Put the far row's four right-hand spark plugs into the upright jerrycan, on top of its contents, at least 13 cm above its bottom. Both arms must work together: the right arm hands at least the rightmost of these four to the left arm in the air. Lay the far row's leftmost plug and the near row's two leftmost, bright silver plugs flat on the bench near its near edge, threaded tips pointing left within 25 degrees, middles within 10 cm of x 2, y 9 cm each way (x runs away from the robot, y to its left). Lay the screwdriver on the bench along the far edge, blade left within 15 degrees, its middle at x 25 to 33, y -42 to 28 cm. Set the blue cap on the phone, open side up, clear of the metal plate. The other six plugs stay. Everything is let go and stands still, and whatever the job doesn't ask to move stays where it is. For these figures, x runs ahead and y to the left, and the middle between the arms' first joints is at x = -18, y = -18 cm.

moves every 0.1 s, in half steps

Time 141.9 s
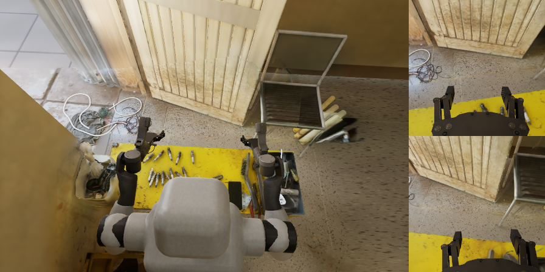C563 R563756379494560580599496510073e580746253 L446751382515555582598501481073e422747257

R480514505500504502500 L498516502494506502500
R457530509498510504500 L498532504488512503500
R437540508498510506494 L492540507484514505500
R435538508498508506494 L494540508482516505500
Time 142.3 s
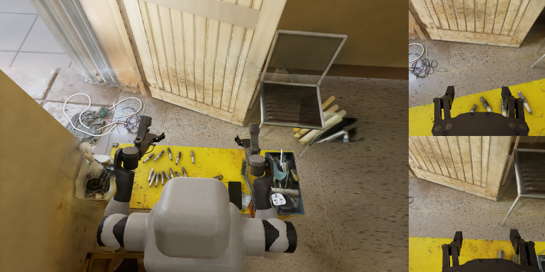C563 R556761380498560580600498504069e572748254 L446757382521563575596501473073e416745261

R437538506498506506483e460508505 L492540505482516507495
R437538506498506506486e466506506 L492540505484514507495e444470535
R440540502496506504479 L492540503484514507486e444468535
R436540500496504504486 L490542503483514511489
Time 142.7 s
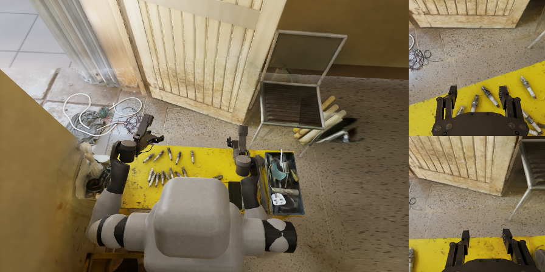C563 R544769381500562578600501499047e564749254 L445766382525573564593501463062e406740267

R438540498496504504487 L492542500481514509483
R438540496494504504493 L494540500481514509489
R438540494494502504500e491502511 L490540499481512511484
R438540494494500504500e501500514 L492540498481512511489
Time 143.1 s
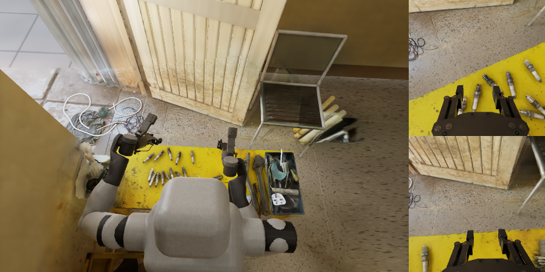C563 R533777380501565576600504496037e557750255 L444774382526582551589501454043e399734275

R444538493494498500500 L490540495481510511484e465460542
R438538490494498502500 L490540495481510511489
R439538488494498502500 L486540495483510513491
R441538486492496501500e497500516 L488538493481510513500
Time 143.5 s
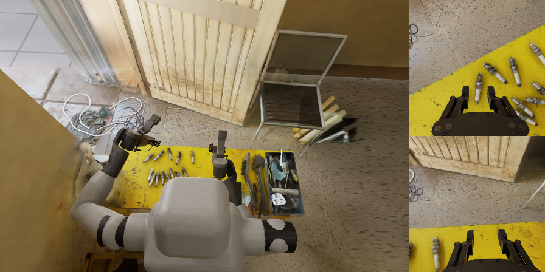C563 R521785378499569573600505497037e554750257 L443783380523590538585500448028e394726283

R441538484492496501500e507500520 L491538489481510513500
R445536485492494498500 L485536491483510515500
R443538480492492498500 L489538487481508513500
R441536480492492500500 L487536487481506513500
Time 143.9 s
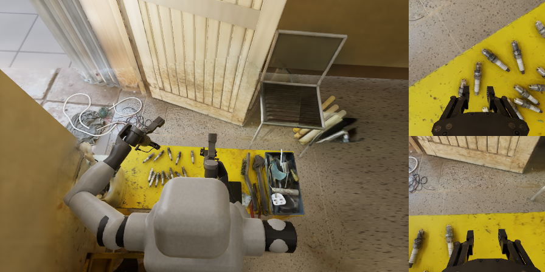C563 R510793374497573569600504501037e553750260 L441791377518595524582499442027e392718293

R443536478490492497500e499500522 L485534489481506515500
R443534476490490497500e504500528 L485534487481506517500
R469518488496492498500 L488518495491504511500
R473518488494494498500 L492516494493504510500
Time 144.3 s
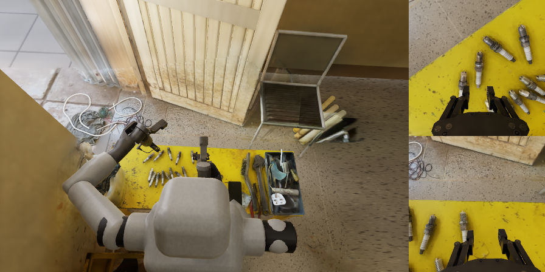C563 R501798371494576564600503506037e553750263 L440796374510599513580500440027e392711301

R471520486494494496500 L493520488489502509500
R463522484494492498500e504498524 L493522488487502509500
R481514491e518498525 L494510498494502506500
R488508495498496496500 L496508498496502504500
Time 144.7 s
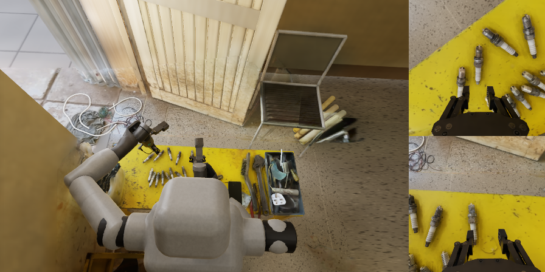C563 R496802368493579561600502509037e553750266 L439800372506600507579499439027e394708306

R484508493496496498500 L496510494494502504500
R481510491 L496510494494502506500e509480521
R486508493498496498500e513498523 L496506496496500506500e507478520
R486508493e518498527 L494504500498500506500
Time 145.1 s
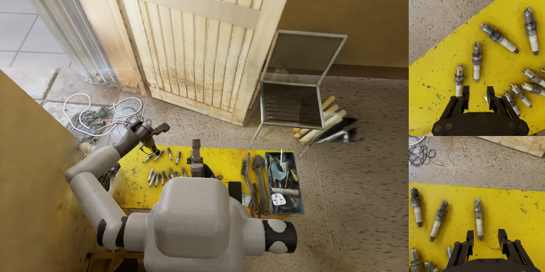C563 R493804366492580559599501511037e553749268 L438802371503600503579499438027e395706309

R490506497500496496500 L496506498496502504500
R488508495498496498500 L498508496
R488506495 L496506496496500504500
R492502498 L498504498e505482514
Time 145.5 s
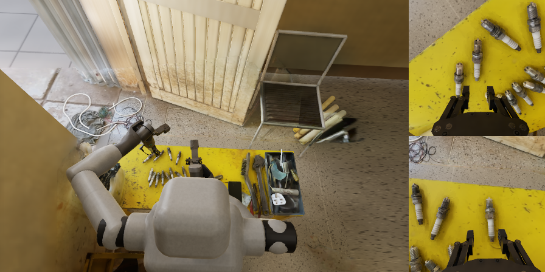C563 R491805365492581558599500513037e554749270 L438803370502600500578499438027e397705310

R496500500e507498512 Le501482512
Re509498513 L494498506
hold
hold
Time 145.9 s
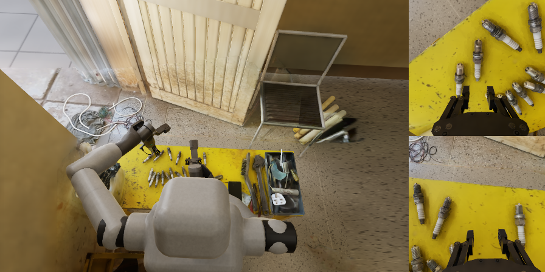C563 R490805365492581558599500513037e555749272 L438803370501600500578499438027e397703311

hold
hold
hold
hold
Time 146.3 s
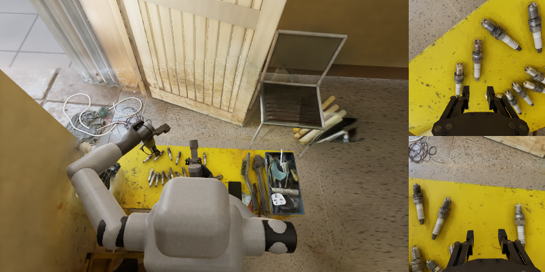C563 R491805365492581558599500513037e555749272 L438803370501600500578499438027e397703312

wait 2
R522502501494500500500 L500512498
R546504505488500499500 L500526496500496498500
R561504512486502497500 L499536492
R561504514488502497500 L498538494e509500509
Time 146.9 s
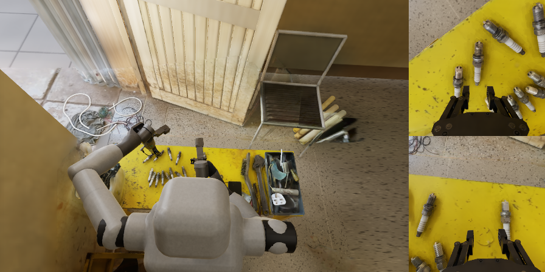C563 R499807366493585551599500513037e559749273 L438808370502600500580498439027e398705312

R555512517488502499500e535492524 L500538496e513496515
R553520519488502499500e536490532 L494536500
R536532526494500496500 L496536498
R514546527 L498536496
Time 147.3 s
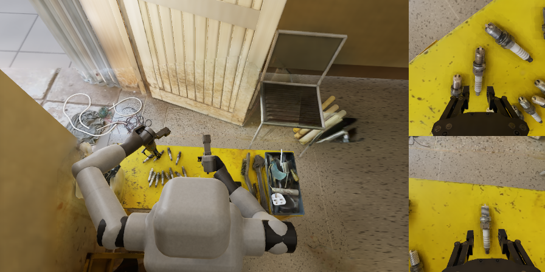C563 R507812370494588546599500512037e563747278 L438815370502600500580499439027e401705314

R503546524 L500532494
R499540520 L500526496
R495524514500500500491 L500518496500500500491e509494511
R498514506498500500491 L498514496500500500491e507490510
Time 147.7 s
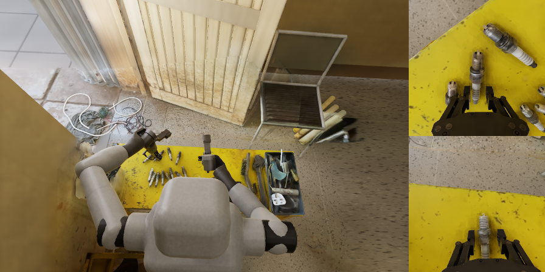C563 R508819374495589546599500512032e563746282 L438820369502600500580498440022e403706315

R496504504500500502466 L494506502500502502475
R496502502500500502470e509496511 L498502500500500502480
R498500500500500500477e511494511 L502502500500500500489
R502500500500498498477 L504502498500500500489
